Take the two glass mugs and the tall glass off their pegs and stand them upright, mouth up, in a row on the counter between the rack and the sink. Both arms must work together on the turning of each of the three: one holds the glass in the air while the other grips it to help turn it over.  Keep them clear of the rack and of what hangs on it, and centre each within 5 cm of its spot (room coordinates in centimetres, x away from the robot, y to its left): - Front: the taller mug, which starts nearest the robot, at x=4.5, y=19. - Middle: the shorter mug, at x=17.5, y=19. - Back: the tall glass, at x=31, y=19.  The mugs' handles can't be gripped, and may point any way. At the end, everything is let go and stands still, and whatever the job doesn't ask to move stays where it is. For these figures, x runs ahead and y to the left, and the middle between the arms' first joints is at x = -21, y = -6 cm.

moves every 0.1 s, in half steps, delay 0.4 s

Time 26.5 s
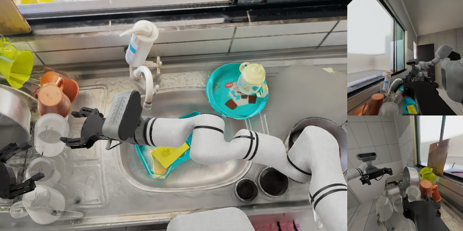C570 R444672303409538517523513596062e571655279 L439647278587494549549500413062e410650211

hold
hold
hold
R494520499
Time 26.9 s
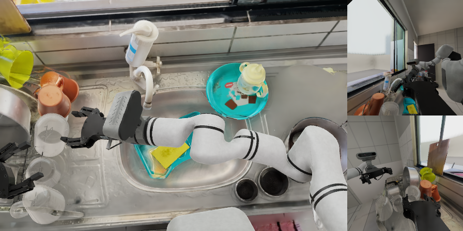C570 R444673303409538517523512597062e571655279 L439647279587494549549500413062e410649210

R488540497
R484554495
R484546495
R488534495e494494503
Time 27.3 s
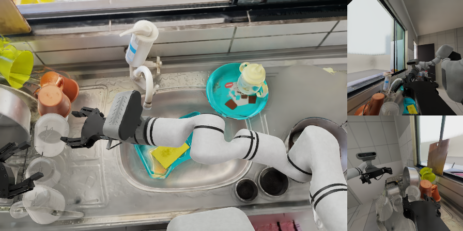C570 R444673303409538517523513596062e571655279 L439647279587494549549500413062e409649210

R486526497e493486509
R488518505
R490514503
R486508499
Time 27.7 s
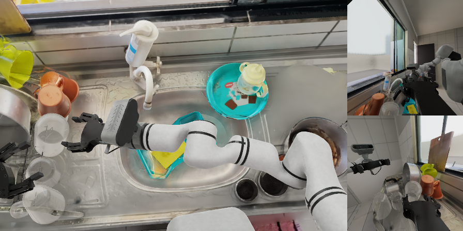C570 R441682302409538517523513596062e569658277 L439647279587494549549500413062e409649210

R484504499
R486502499e487482511
R486500499e487478513
R488498505
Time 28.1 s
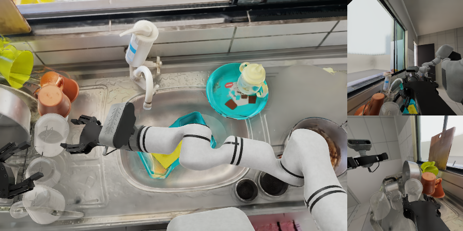C570 R439686303409538517523513596062e568656278 L439647279587494549549500413062e409649210

R486498505
R490500501
R494500499502500498484
R498500500502500500484
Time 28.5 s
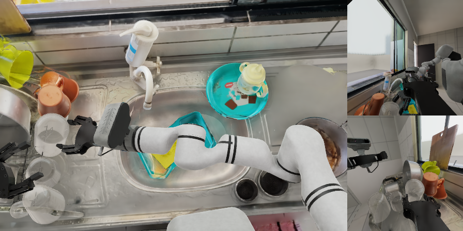C570 R437687302409538517523513596062e565654279 L439647279587494549549500413062e409649210

R498500498500500500484e499492506
Re499490506
hold
hold
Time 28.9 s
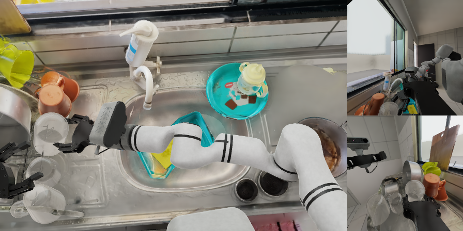C570 R435687303409538517523512596062e563652279 L439647279587494549549500413062e409649210

hold
hold
hold
hold
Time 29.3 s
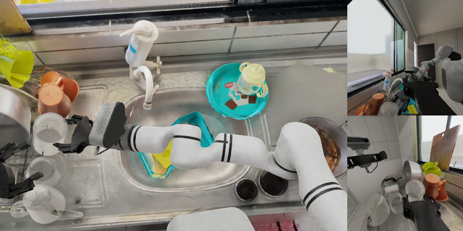C570 R435686303409538517523512597060e563651280 L439647279587494549549500413062e409649210

hold
R510476499 L500500500500500500476
R518454500 L500500500500500500476
R524432504502500502489 L500500500500500500485
